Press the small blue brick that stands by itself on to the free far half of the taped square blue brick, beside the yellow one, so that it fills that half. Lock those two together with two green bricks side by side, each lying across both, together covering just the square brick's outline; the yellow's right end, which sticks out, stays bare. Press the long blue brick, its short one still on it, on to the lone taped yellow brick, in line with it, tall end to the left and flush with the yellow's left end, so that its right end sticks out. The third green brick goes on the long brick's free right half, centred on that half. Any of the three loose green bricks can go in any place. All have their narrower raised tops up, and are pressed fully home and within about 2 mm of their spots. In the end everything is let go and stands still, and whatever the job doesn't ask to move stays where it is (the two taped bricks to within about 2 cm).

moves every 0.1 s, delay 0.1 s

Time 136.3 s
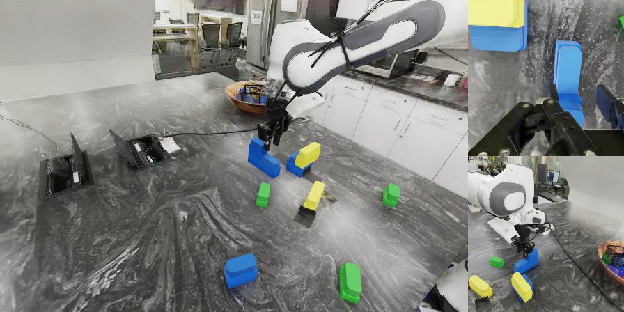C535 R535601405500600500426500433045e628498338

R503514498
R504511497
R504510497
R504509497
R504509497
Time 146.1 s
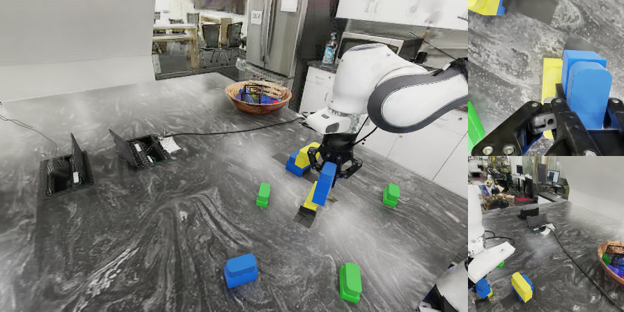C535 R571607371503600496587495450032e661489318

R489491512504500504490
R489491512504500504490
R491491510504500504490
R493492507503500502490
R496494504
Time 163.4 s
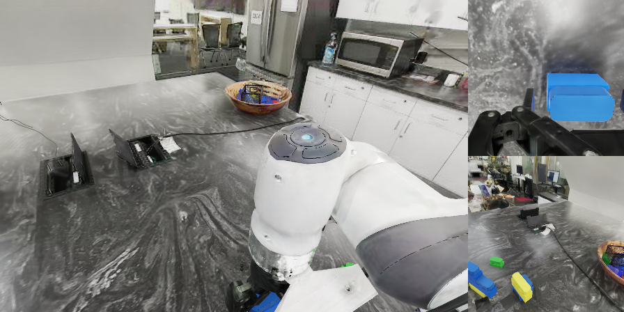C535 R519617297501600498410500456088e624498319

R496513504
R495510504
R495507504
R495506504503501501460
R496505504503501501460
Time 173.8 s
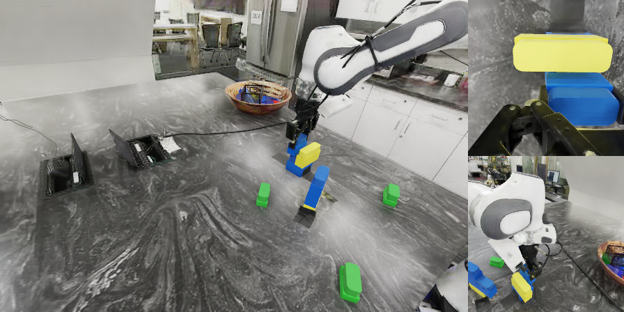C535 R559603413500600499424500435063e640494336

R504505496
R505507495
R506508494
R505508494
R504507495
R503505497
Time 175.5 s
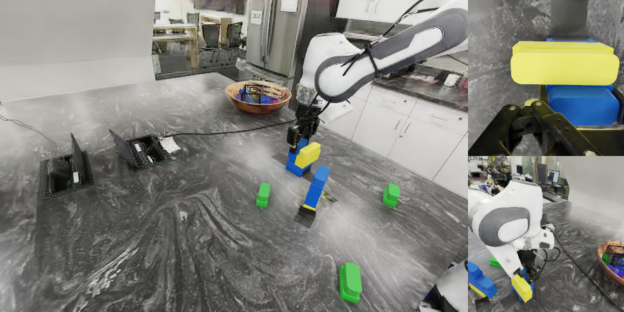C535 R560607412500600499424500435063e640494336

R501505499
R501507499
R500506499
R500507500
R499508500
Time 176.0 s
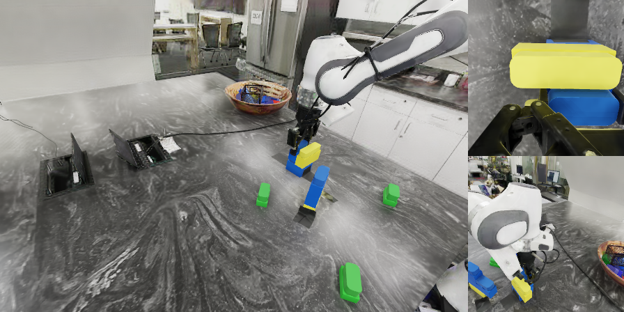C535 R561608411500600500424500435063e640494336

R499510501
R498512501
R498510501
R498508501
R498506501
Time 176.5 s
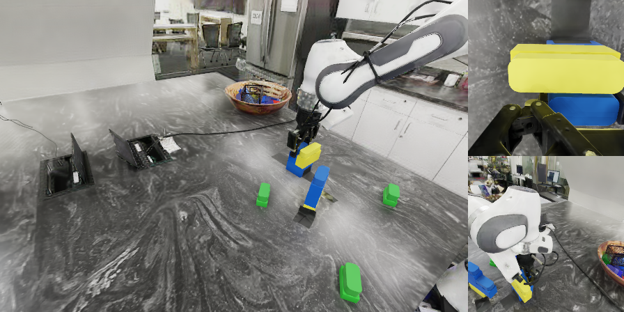C535 R561610411499600500424500435063e640494336

R498506501
R498506501
R498506501
R498506501
R498506501
R498506501
R498506501
R498506501
R498506501
R498506501
R498503501
R498501501
R498501501499501499526
R498501501499501499526
R498501501499501499526
R498499501500501500519
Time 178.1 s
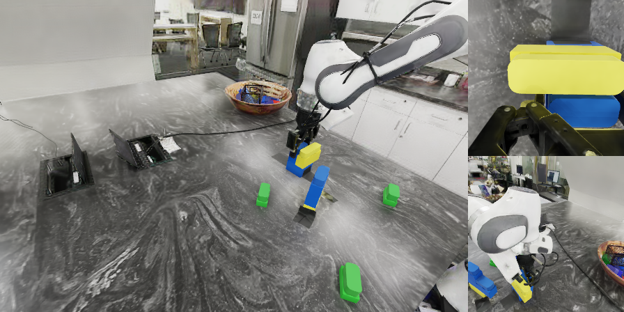C535 R561611411500600500424500435074e640494336

R497495502500501500510
R497493502
R498493502
R500496500
R502498499
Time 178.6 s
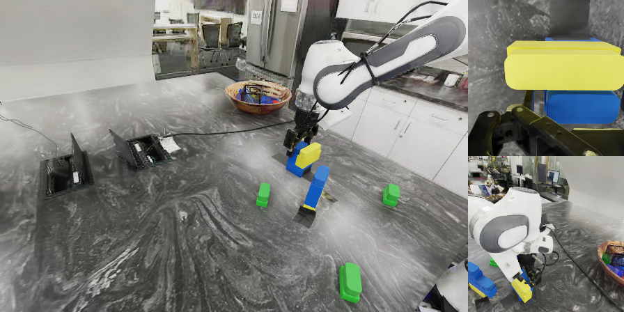C535 R560611412499600500423500436089e639494337

R503499498
R503500498
R502499499
hold
R501485500
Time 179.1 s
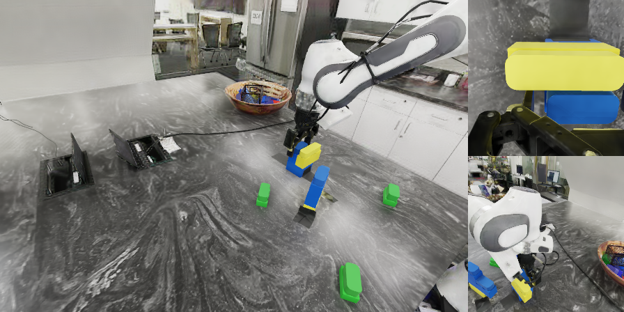C535 R560610412500600499423500436089e640494336

R501470500
R503458498
R506451497
R518458490501498501500
R529468484501496501500
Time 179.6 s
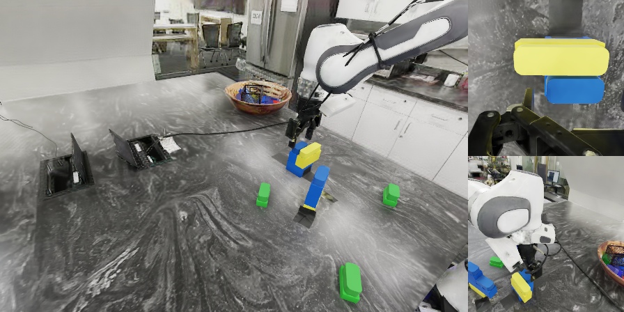C535 R561598411500600499423499436089e643493333

R539482479501494500500
R546494475501492500500
R550502473501491500500
R553505473502490500500
R553506474503490500500
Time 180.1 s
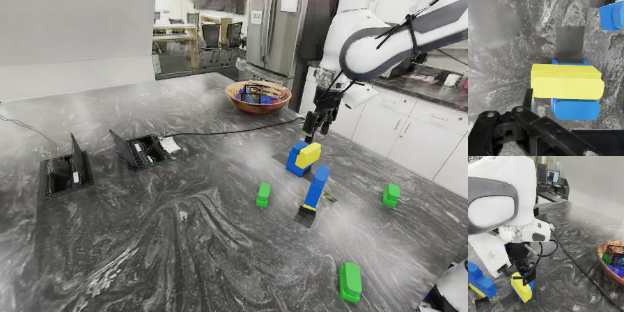C535 R571594405500600497426498433089e653490326

R553506475503490500500
R552506475504490501500
R552506476504490501500
R551506477504490501500
R551506477504490502500
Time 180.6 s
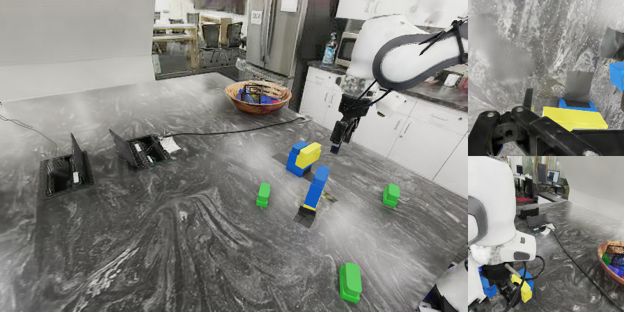C535 R589595394501600496433498426089e667490315

R551506477504490502500
R551506477504491502500
R551506477504491501500
R551506476504491501500
R551507476504490501500
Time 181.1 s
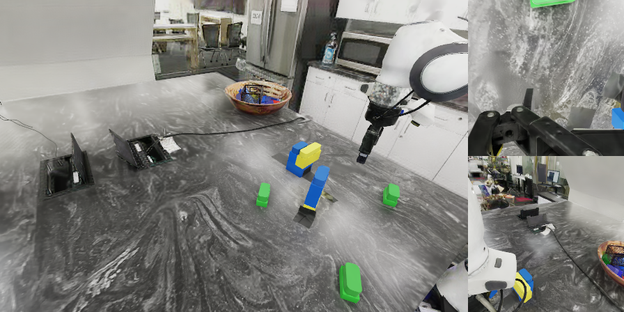C535 R603597387501600496438498421089e680493305

R551507476504490501500
R539506483504492501500
R535508485504493501500
R532510487504493501500
R531512489504493500500
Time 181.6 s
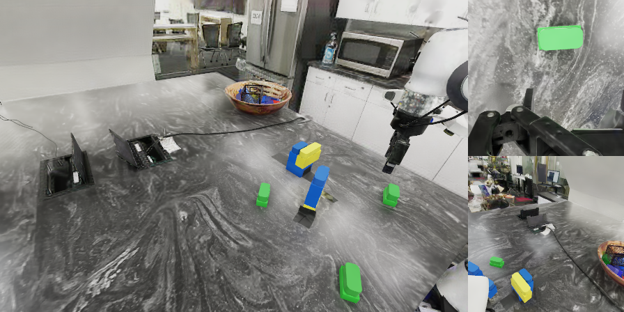C535 R616598379500600497444497417089e691500293

R525510493503495500500
R520512495503496500500
R516513498503496500500
R515515499503496499500
R514515501503497500500
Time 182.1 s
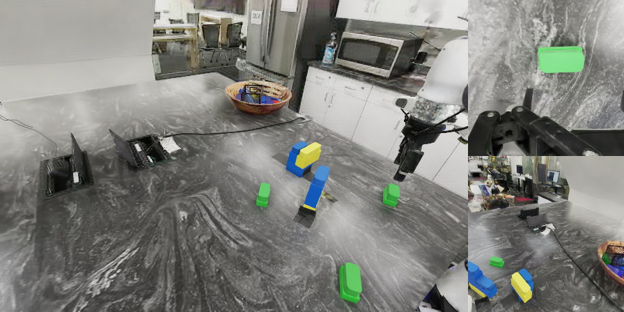C535 R622601375500600497447497415089e696505287

R512514502504497500500
R511513504504497500500
R510513504505497501500
R509512505504497501500
R508510506504497501500
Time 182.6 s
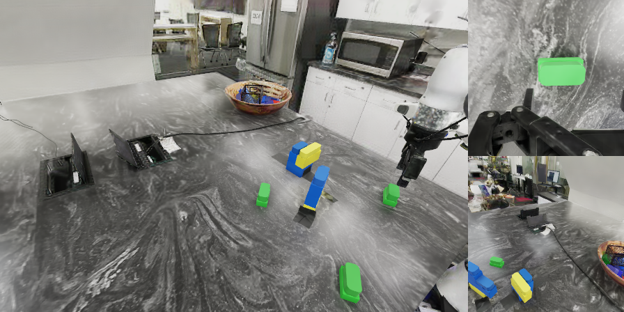C535 R624605373501600496448497415089e697506286

R506508506504497501500
R505506507505498501500
R505505507505498501500
R505505507505498501500e503505495
R505505507504498500500e503504495
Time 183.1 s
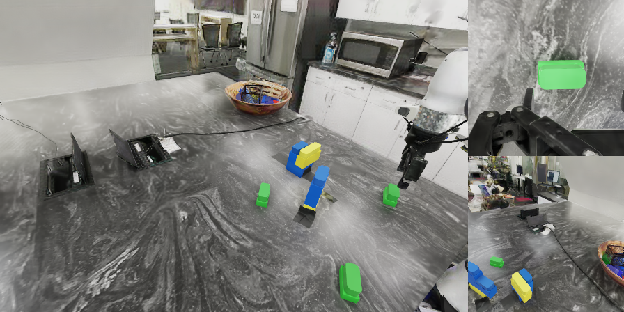C535 R625606373501600496448497414089e697506285

R504504505503498500500
R502503503
R501501502
hold
hold
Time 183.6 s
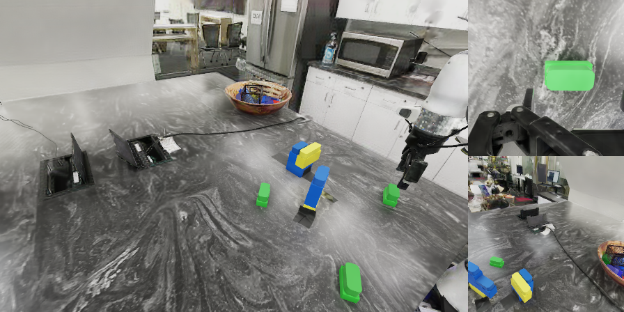C535 R626607375500600500450500413089e698507284

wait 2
R500511500
R500522500
R501522500
R501526499
R501525500
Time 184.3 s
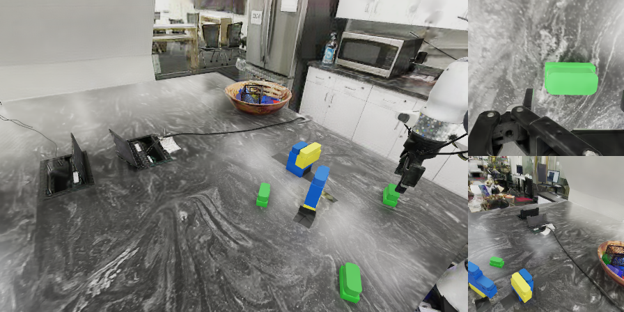C535 R626611375500600501450500413089e698507286

R501523501
R501522501e535504547
R500519500e549512555
R495516498e552517555
R491513495
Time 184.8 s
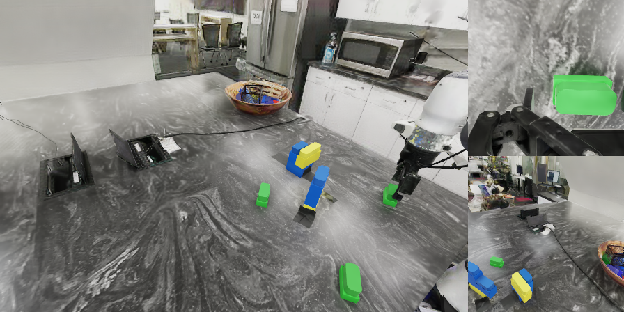C535 R628619376501600501452501413089e702506294

R494509496
R498507498500503499500e522513525
R500507499500503499500e521513524
R499505498
R499502497
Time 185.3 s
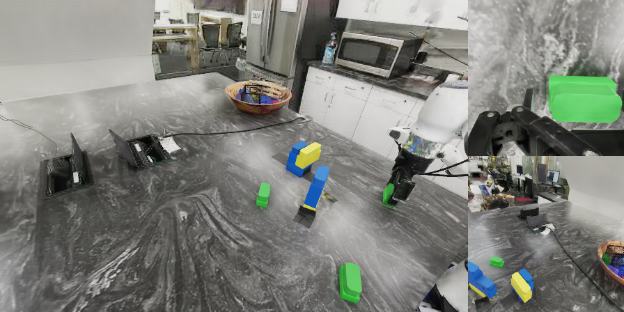C535 R626624376499600501452501412089e711509305

R500499497499503499500
R501499498499503498460
R502499498499502498460
R501499498499502498460
R501498499499502498460
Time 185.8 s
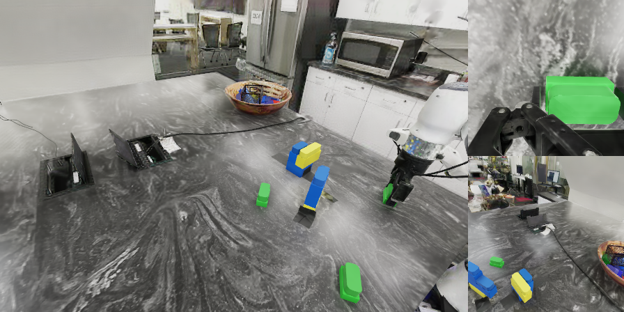C535 R626624375499600500451500413072e714511308

R501498501500501499460
R501498502500501499460
R501499502500500500460e497497499
R500499501500500500460
R500500501
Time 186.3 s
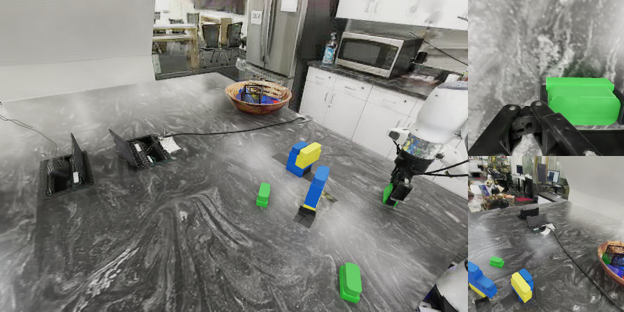C535 R626624375500600500450500414063e715512309

hold
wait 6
R500487500
R500473500
R498462502500493500490
R495455503500487501490
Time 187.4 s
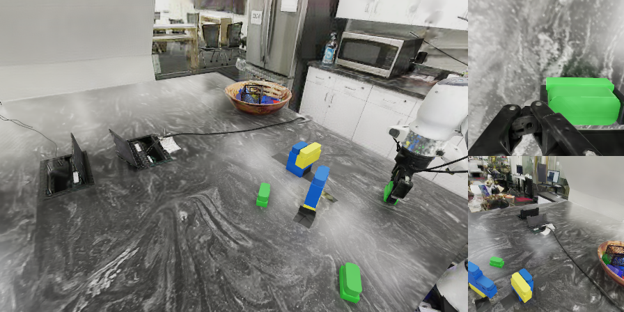C535 R626621375501600500450500413063e715512308

R486457507500482501490
R478460509499480501490
R470467512499478501490e502498546
R466473515499478500490e492490552
R464480518498478499490
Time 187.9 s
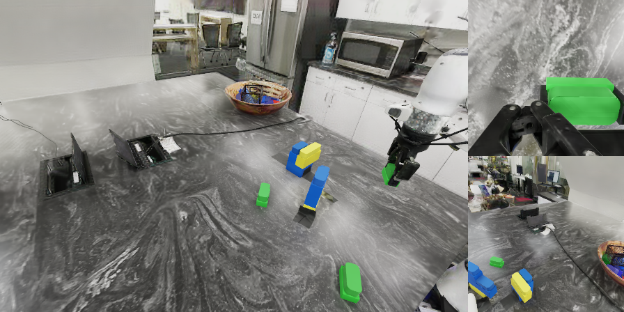C535 R620606379499600502470501405063e718515313

R464485521498478498490
R465489523498478497490
R464490525498479497490
R463491526498479497490
R461492527499479498490
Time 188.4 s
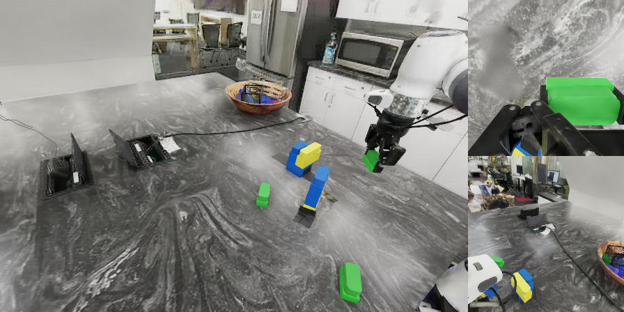C535 R606600386498600501497501400063e711509329

R460492528499479498490
R459493528499479499490
R459493528499479499490
R459492529500479499490
R460492528500479499490
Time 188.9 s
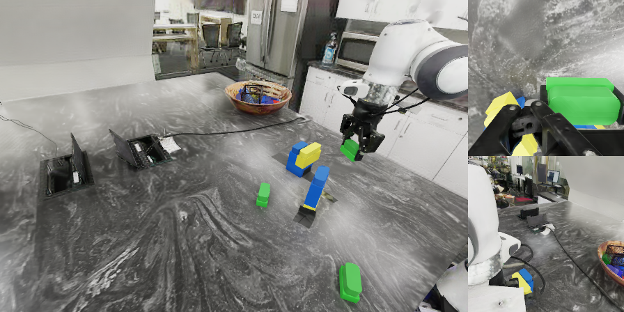C535 R593596394499600500524500403063e698503341

R460492528500479499490
R459492528500479499490
R460493528500480499490e448488515
R471495522500486499490e459491509
R474498521500487498490
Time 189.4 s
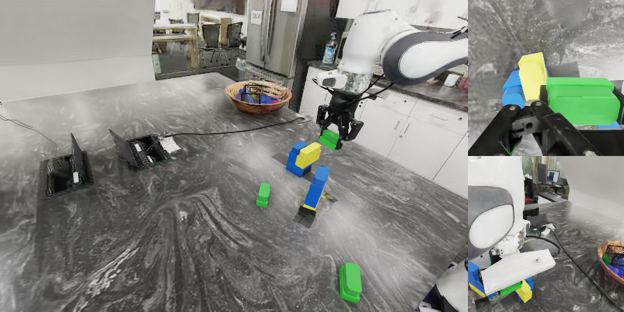C535 R578593402499600499549500413063e683499348

R476501520501488498490
R477502519500488499490
R482503515500491499490
R486506512500494499490
R489509510500496500490
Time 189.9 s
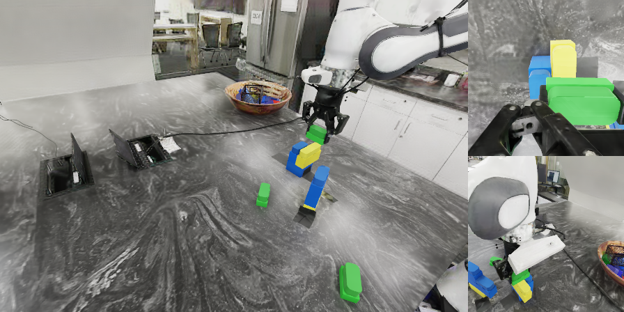C535 R571592408500600500561500421063e672497350

R491511508
R493512507
R494512506
R494511505500499499490
R493511505
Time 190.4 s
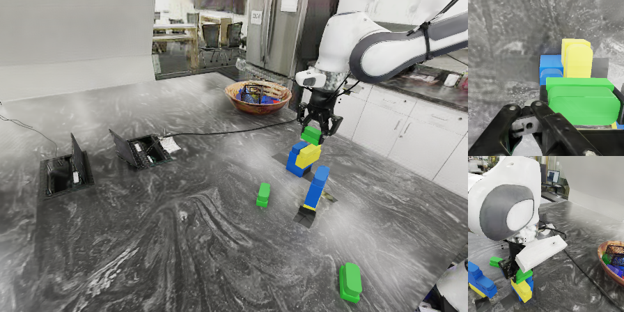C535 R568595410500600500564500423063e668497351

R494509504
R496507503
R498505502
R499504502
R499504502
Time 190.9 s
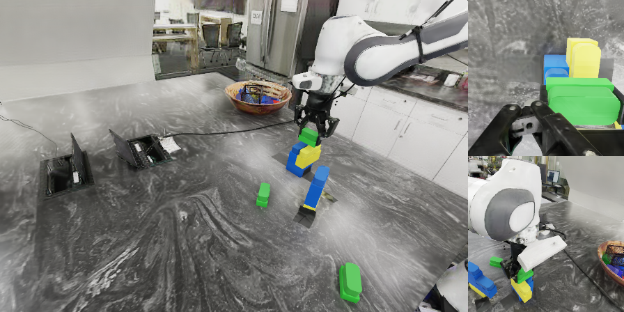C535 R567597411500600501564500423063e665497352

R499504502
R499503501
R499502500
hold
hold
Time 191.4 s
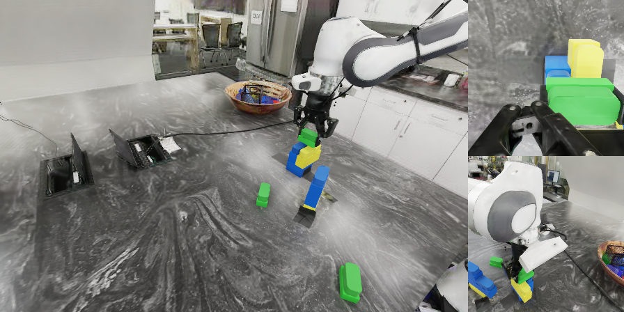C535 R566598411501600500564500423063e665497352

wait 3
R501504500500499500490
R501507500
R500509500
R500510499
R501509498
